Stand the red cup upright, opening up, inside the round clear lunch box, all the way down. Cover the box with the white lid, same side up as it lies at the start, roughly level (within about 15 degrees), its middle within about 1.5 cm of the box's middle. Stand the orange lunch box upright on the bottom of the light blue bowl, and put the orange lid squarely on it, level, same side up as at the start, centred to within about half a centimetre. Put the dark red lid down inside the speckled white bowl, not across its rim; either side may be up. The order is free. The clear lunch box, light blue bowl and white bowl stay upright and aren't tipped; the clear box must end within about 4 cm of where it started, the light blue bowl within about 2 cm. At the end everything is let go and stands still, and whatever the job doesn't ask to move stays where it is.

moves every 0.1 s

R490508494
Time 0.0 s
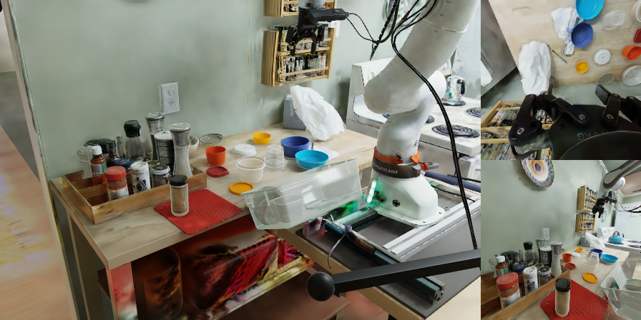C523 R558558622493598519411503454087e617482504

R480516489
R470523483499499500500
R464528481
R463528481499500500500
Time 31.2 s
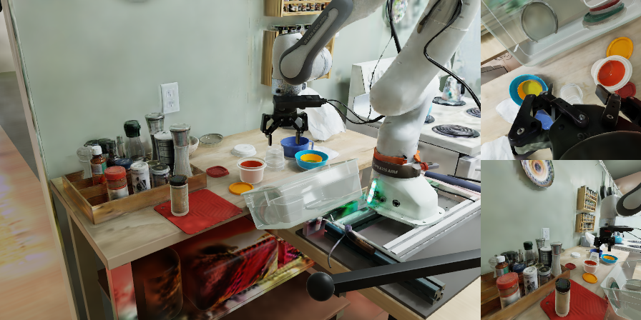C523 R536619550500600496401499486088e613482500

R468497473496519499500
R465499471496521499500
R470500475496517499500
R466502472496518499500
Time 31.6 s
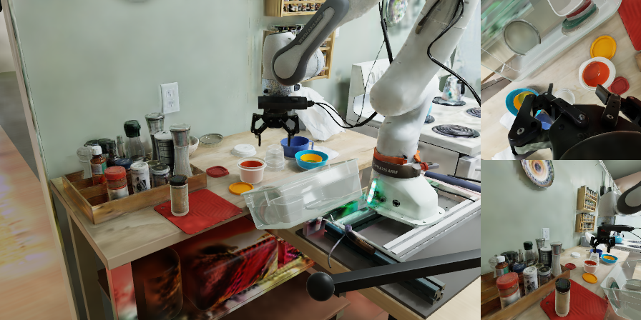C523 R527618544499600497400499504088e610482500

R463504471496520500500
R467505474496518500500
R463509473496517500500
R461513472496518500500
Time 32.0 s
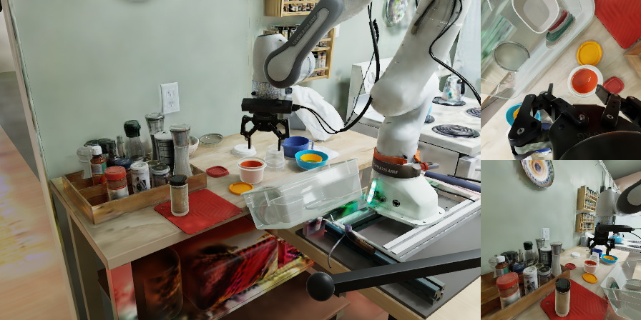C523 R519619537499600496402499521088e605482503

R460516472496518500500
R460523474497516500500
R463529477497513500500
R467530481497511500500
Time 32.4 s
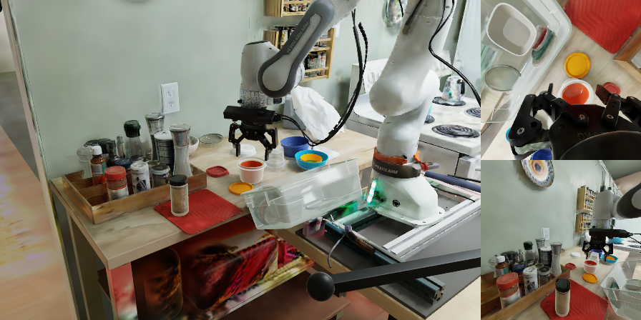C523 R509624530497600497407498536088e597483509

R473531485496508500500
R478529489496505500500
R483526492496504500500
R486523493497503500500
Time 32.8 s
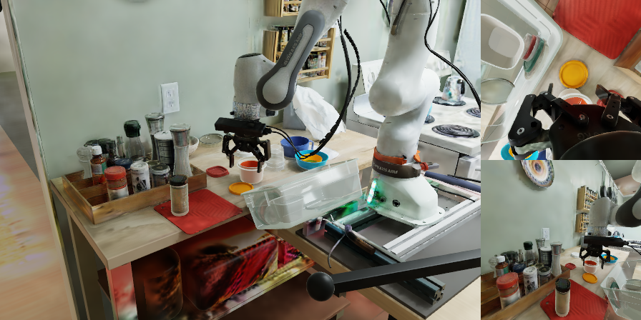C523 R505632527497600496409499541088e588485518

R489515495497502500500
R491512497
R493510498
R494511499
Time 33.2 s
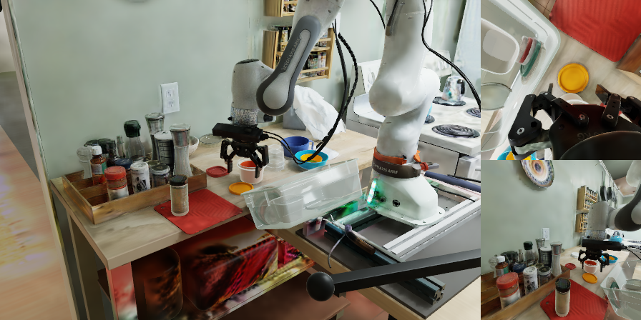C523 R504636526497600495409499542088e585487522

R494511498
R494512498
R494511497
R494509497
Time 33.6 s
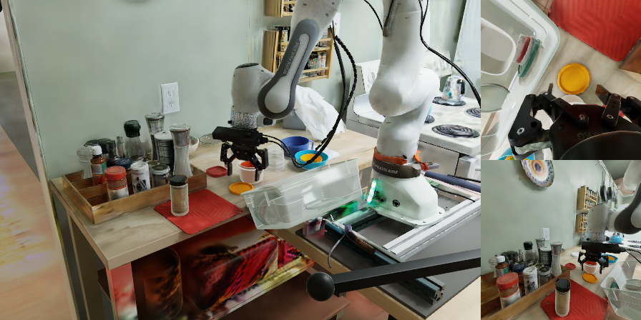C523 R504639527497600495409499542088e583488524

R495506496
R495503497
R495501497
R495501498
R495501498
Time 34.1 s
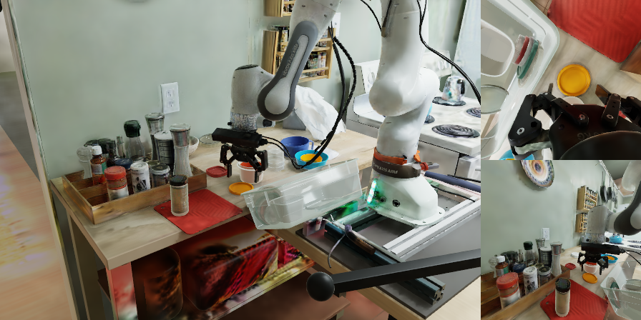C523 R503639526497600494409499542088e581488525

R496501498
R497501498
R499501499
hold
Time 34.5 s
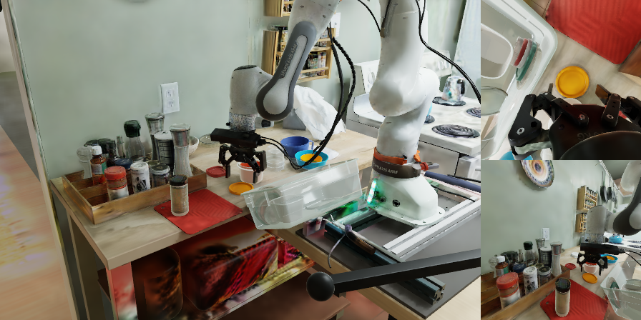C523 R502640526497600494409500542088e581489526

hold
hold
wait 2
R500505500
R500511499
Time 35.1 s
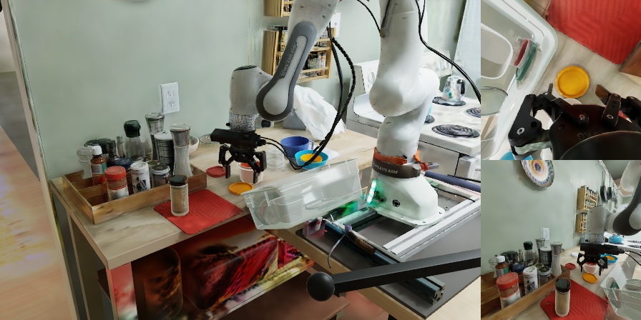C523 R502640526497600494409500542088e580489527

R500516499
R499518498
R498516498
R498513498
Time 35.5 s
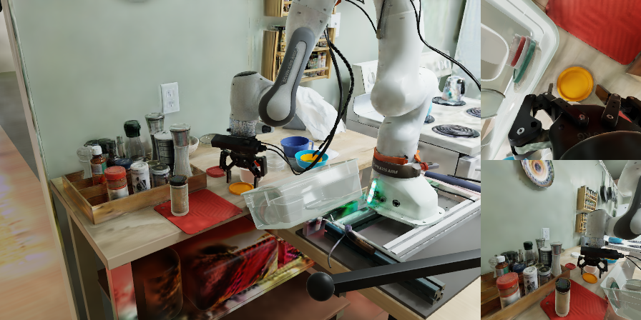C523 R503644526497600494409500542088e577491529

R497509499
R497505499
R497502499
R498501499
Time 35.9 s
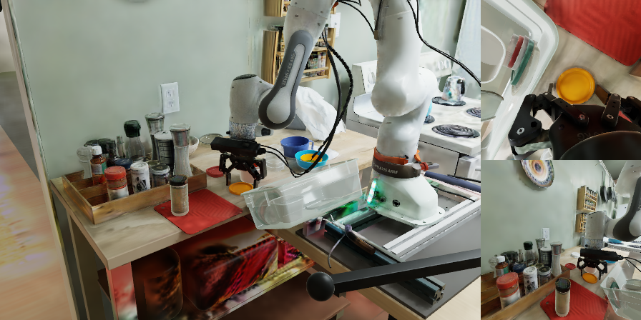C523 R502646526497600493409500542088e576492530

R498500499
hold
hold
hold
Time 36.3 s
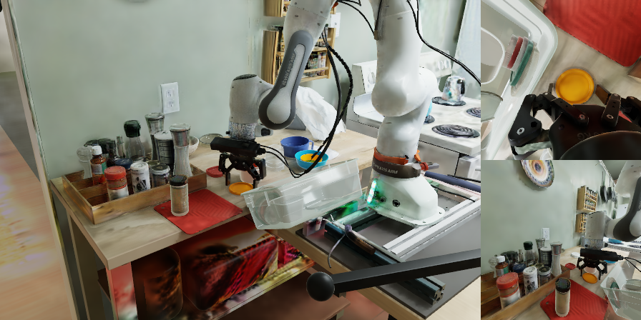C523 R502646525497600494409500542088e576492530

R500501500500500500460
R500501500500500500460
R500500500500500500460
R500500500500500500460
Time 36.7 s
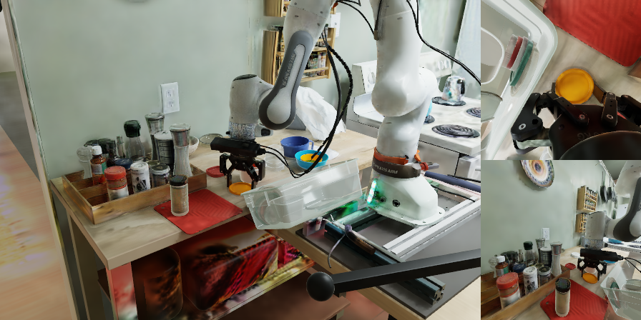C523 R502646526497600494409500542078e575492530

R500500500500500500460
R500500500500500500460
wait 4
R497497497
R494493493
R490487489
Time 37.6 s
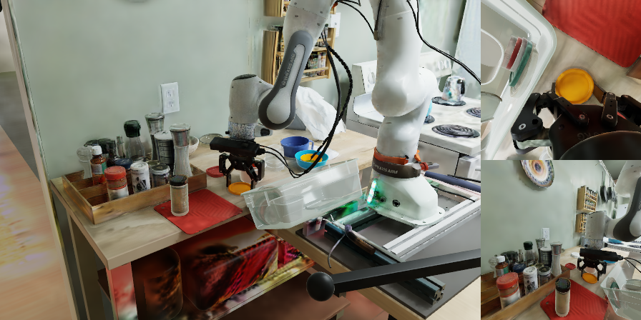C523 R501646525496600494409499542078e576492530

R488481486
R491466488
R496451491
R501444496
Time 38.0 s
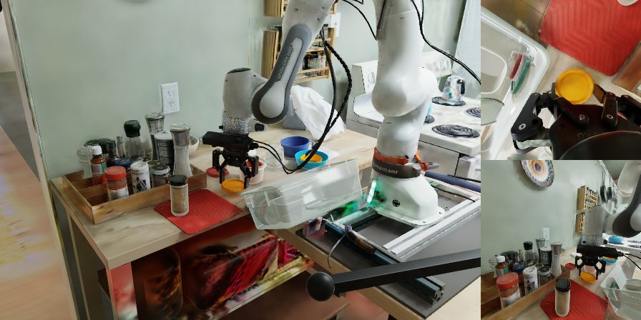C523 R496639520495600492410499543078e578490526

R506442502
R510458505502498498490
R512474505501498498490
R512487503501498498490
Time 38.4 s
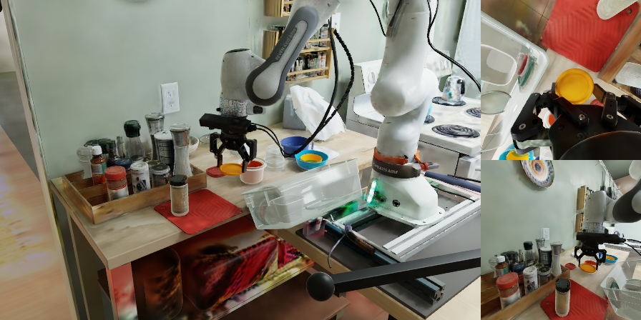C523 R495627521495600494410498543078e586486518

R512495502500499497490
R512498501499499497490
R512498501
R509497501
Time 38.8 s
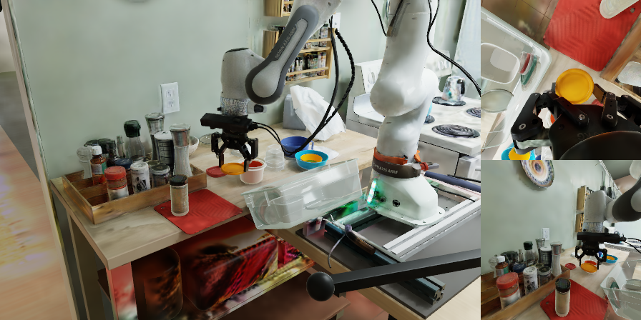C523 R496627521497600493410500543078e587485518

R507497501
R504497501
R502498500
hold
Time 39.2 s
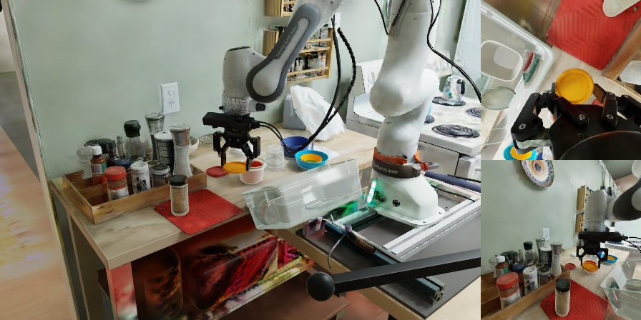C523 R498626521497600494409500542078e588485517

hold
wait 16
R498499500
R498499500
R508494507500498501490
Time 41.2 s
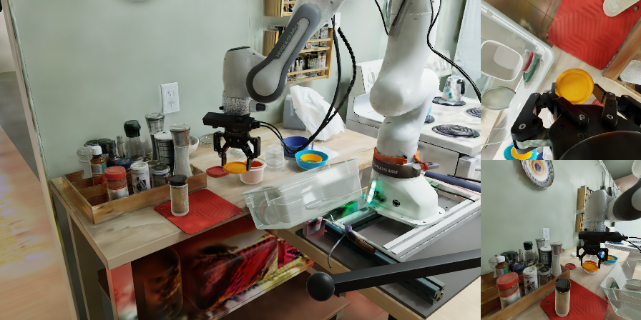C523 R498626521498600493409501542078e589485516

R519489514500496501490
R531486523501492500490
R542483531502489500490
R547482533503487500490
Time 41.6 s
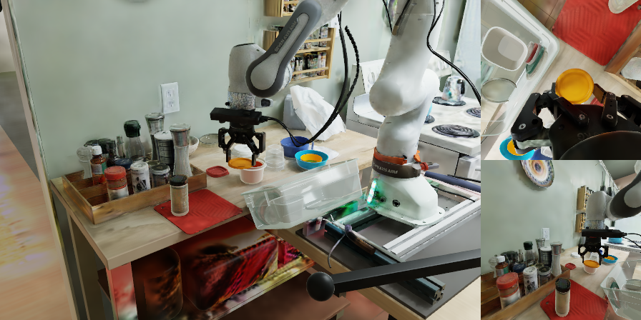C523 R503624526497599490407501536078e592484513

R550483533504484500490
R551484532504482500490
R549486529504483500490
R549488528503481500490
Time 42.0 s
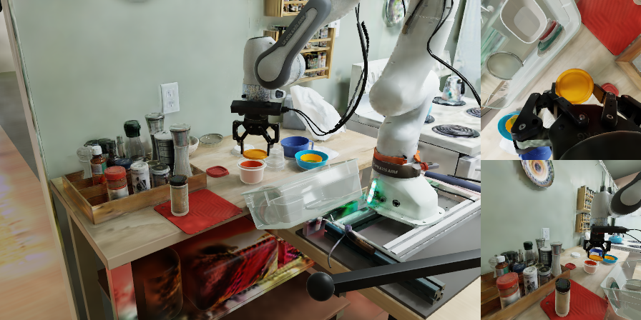C523 R514621536498600491402500519078e601482507

R549490527503479500490
R542492521502482500490
R542494521502481500490
R543495521501480500490
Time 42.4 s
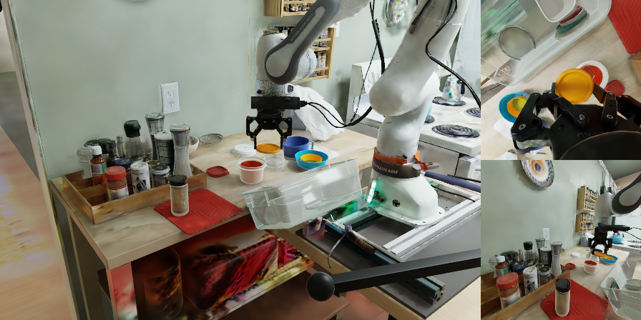C523 R525619544500600492400500501078e607482504

R537496517501483500490
R540497519502482499490
R542498521502479499490
R538498518502482499490
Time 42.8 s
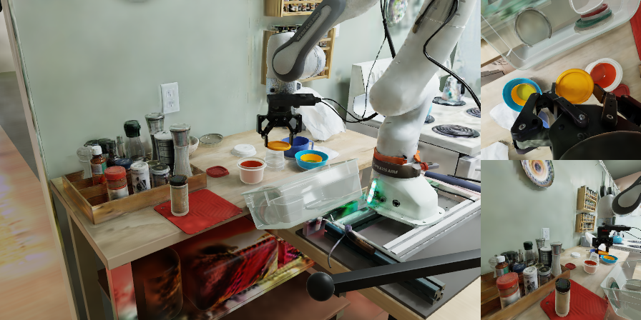C523 R533619550500600491402499483078e611482502

R541500522502482499490
R544501524503480499490
R541502522503482499490
R543504524503482499490
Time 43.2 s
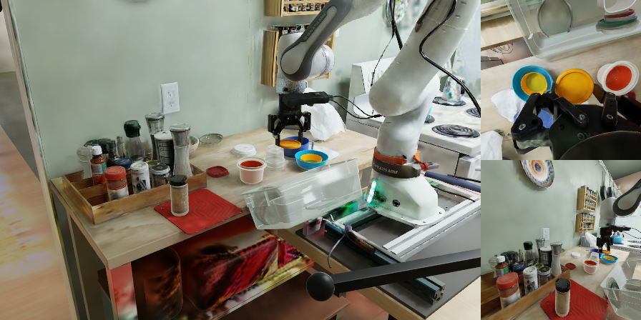C523 R543620556501600491406498466078e613482502

R544507526503482499490
R544509527503482499490
R544514528503484499490
R541518526503486500490
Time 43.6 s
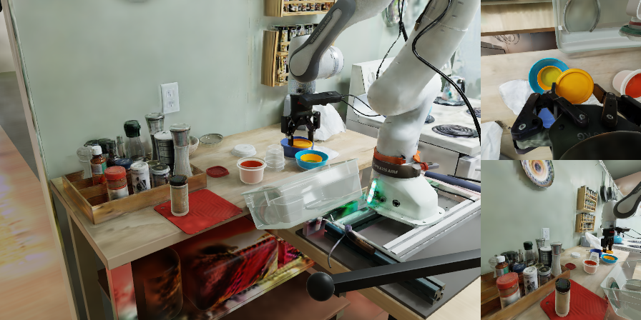C523 R554623563503600492413499451078e614482503

R536520523503488500490
R529524517502491500490
R522525513502493499490
R516524509502495499490
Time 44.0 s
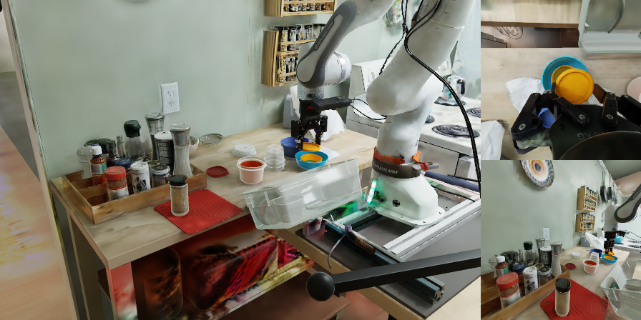C523 R561628568503600493417498445078e612481507

R513521507502496499490
R510518505502497499490
R508516504502497499490
R506514503502498499490
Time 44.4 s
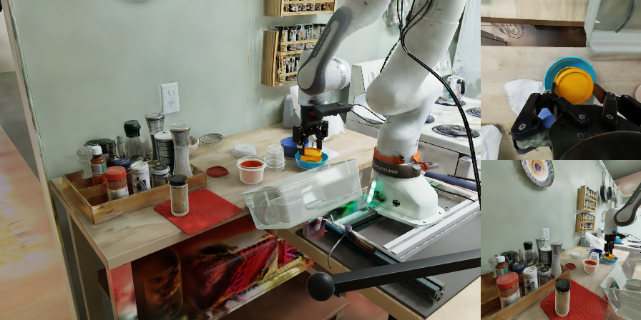C523 R562633569504600493417499444078e609481512

R506513502502498499490
R505513501
R505512501
R505509501
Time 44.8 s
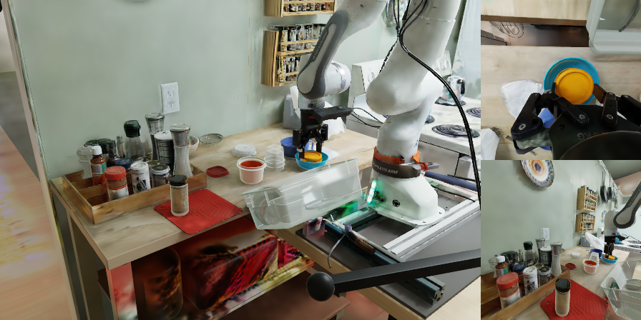C523 R563636569504600492417499444078e606482515

R505506501
R504503502
R504502502
R504501501
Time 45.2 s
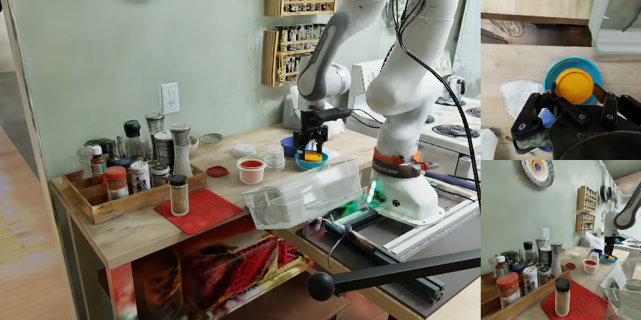C523 R563637569504600493418500442078e605482517

R503501500
R502500499
hold
hold
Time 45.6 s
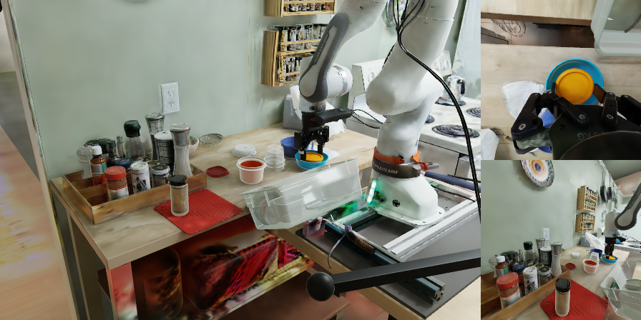C523 R564638569504600494419500442077e605482517

hold
hold
hold
hold
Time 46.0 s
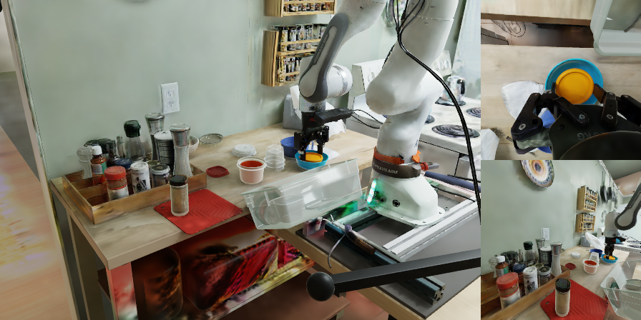C523 R564638569504600494418500442077e605482517

R499499500
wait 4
R500500499500500500514
R500500499500500500506
R500500499500500500506
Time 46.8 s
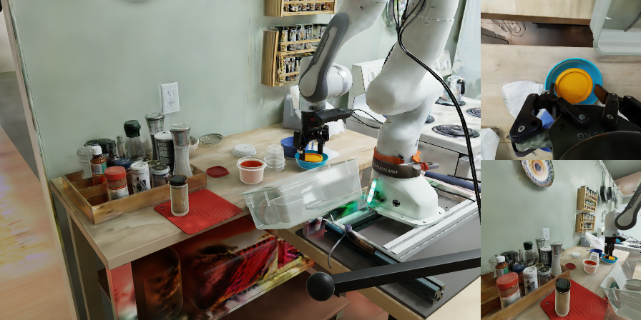C523 R563638569504600495418500442084e606482516

hold
hold
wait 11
R500492500
R499483500
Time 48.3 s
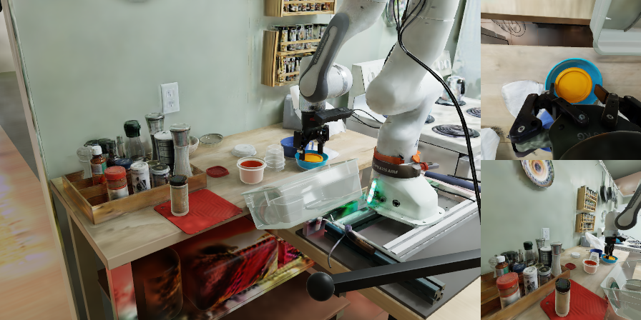C523 R563637569504600495418500442083e606482515

R497469501
R494458502
R479451510500500500505
R466448518500500501505
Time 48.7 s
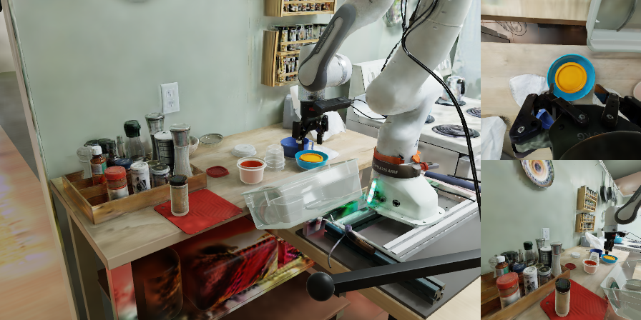C523 R561627571504600496418501442086e612481508

R457460522500500501493
R454474524499500501490
R455487523498500500492
R454499523497500499500
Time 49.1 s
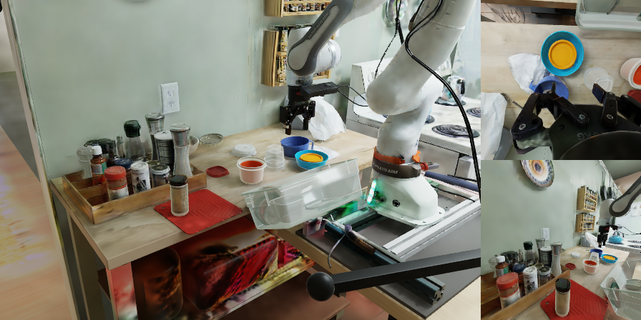C523 R549617578501600500418501442077e612482507

R453506524496500499500
R453511525496500498500
R452515527497500498510
R452518528498500499510
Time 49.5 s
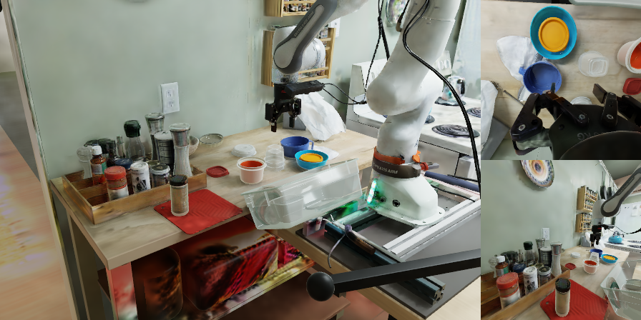C523 R538617584501600500418501442083e604482516

R452519528498500499508
R451522529
R451524530499500500500
R452525530
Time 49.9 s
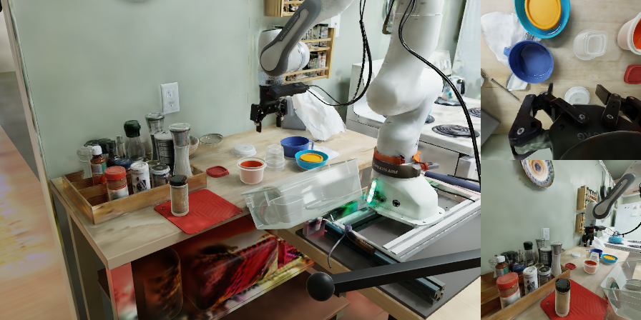C523 R526620591500600500418501443088e595484526

R452528529
R454529528
R458528526
R464528523499500500500
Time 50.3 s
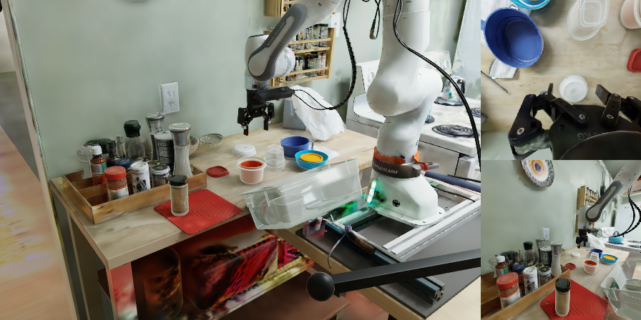C523 R515626597500600500418500443088e587489536

R470526520
R475523517
R479520515
R484516513
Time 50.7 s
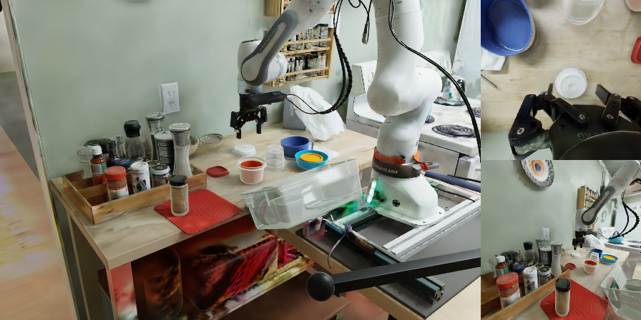C523 R509630600500600500418500443088e582493541

R487516511
R490516509
R491517509
R492518508
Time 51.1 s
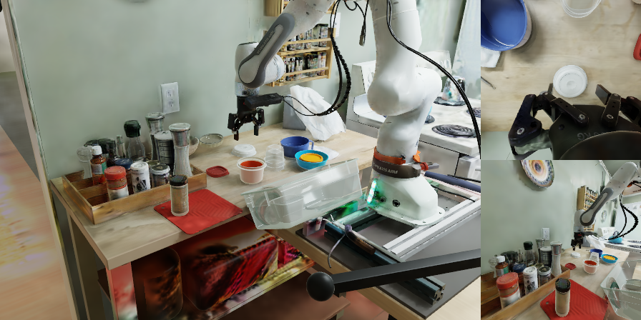C523 R507632601499600500418499443088e580494543

R492518509
R493517508
R494514508
R495512507
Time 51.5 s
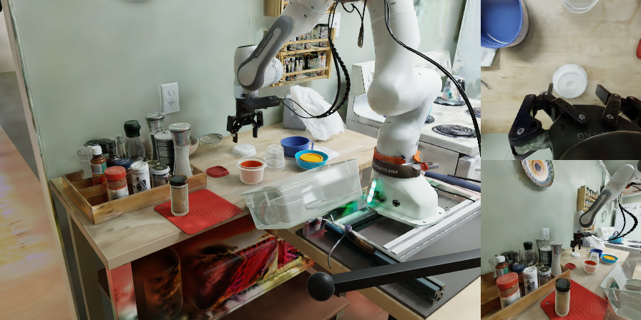C523 R506634602499600500418499443088e579496545

R496510507
R496509507
R497509507
R497509506
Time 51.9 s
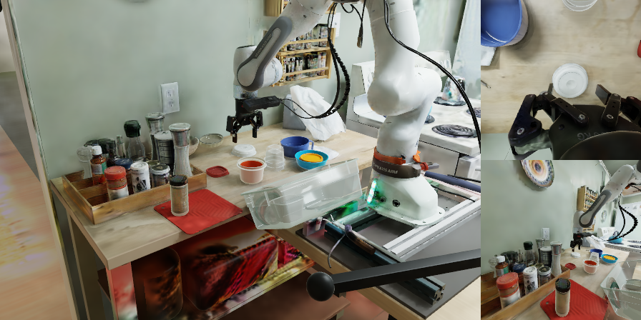C523 R506635602500600500418500443088e579496545

R497509505
R497507504
R498503502
hold
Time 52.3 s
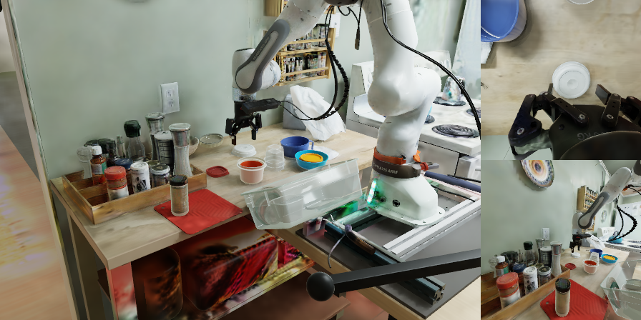C523 R505637604500600499418500443088e577498547

hold
R501497499
R502498499
R502498499
R502498499
R502498499
R502498499
R502498499
R502498499
R502498499
R502499498
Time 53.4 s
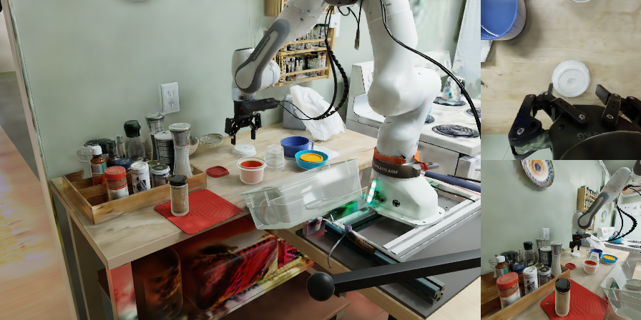C523 R504637604500600500418500443088e577498547

R502499498
R503500498
R502500498
R502500498
hold
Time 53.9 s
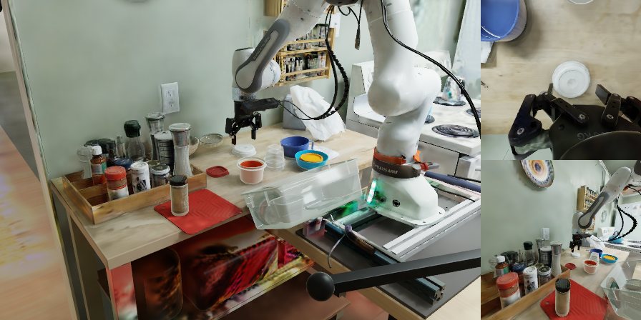C523 R505637604500600500418500443088e577498547

hold
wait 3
R500507500
R501515500
R500520500
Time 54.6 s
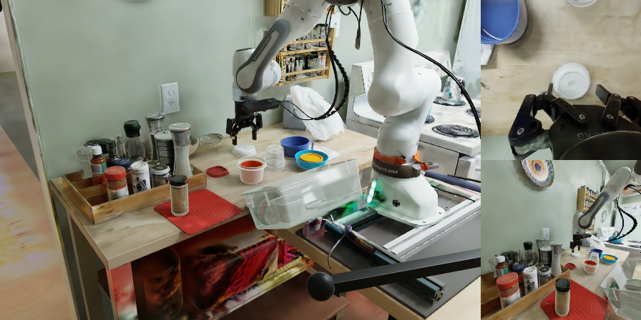C523 R506638603501600499418500442088e577498547

R499524502
R496524504
R495522504
R494517504
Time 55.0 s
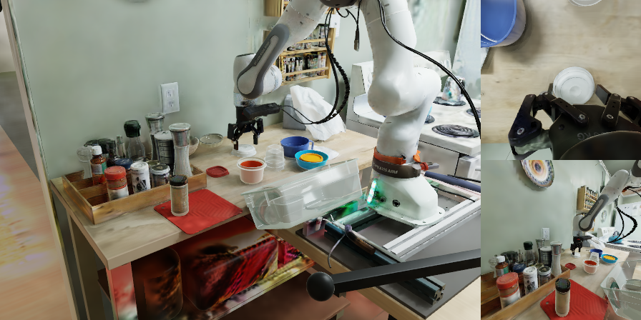C523 R507642602501600499418500442088e576499548

R493512504
R493509505
R493507505
R494507504
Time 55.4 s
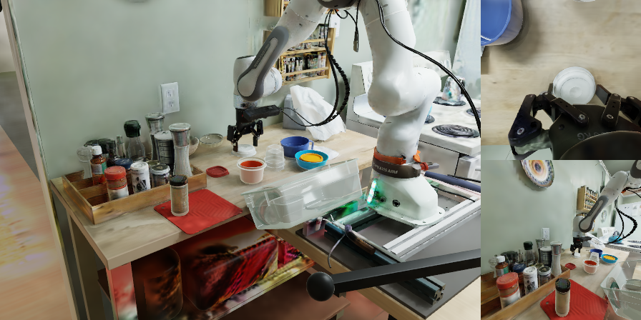C523 R506644603501600499418500442088e575500549

R495505504
R496503503
R497501503
R499500502501500500460
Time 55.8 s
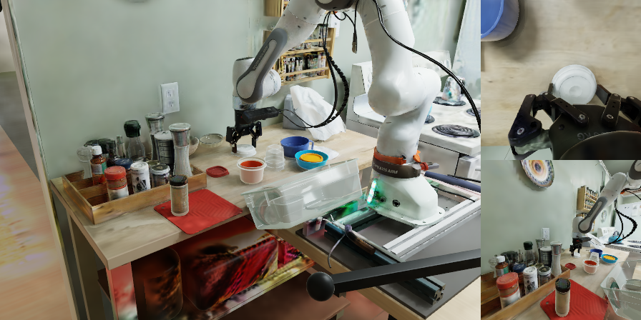C523 R505645604500600500418500443086e574501550

R500499501500500500460
R501499499500500500460
R501499499500500500460
R501499499500500500460
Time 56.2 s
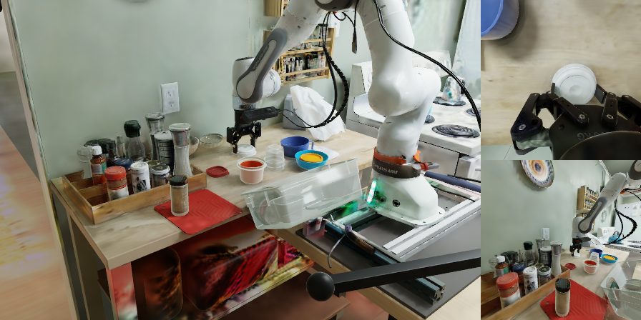C523 R505645604500600500418500443079e574501550

R501499499500500500460
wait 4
R501494499
R501488499
R501466499
R501445498
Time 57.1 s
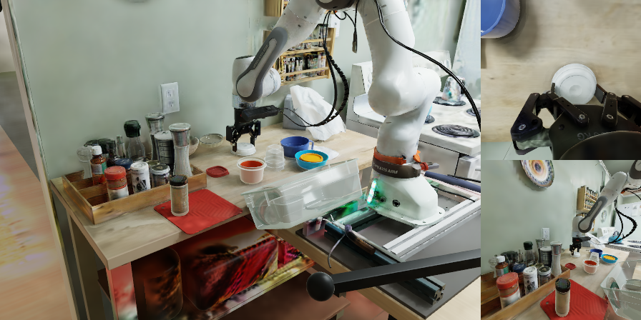C523 R505642605500600501418500443079e575500549

R503450497
R503462495
R504480492
R505494491497500500490
